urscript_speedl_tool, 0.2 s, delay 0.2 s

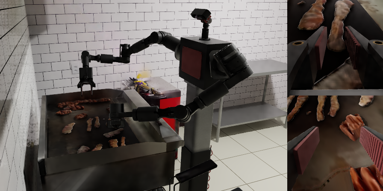R -397 633 1757, 13 64 -76, -98 0 -17, 58. L -171 739 1487, -10 47 88, 99 0 12, 26. Camera 756, 0 34 94, 100 0 0

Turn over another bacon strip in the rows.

speedl(in_tool([0.000, 0.000, 0.000, 0.00, 0.00, 0.00]), a=5) # right
rq_move(76) # right
speedl(in_tool([0.000, 0.000, 0.000, 0.00, 0.00, 0.00]), a=5) # left
rq_move(197) # left
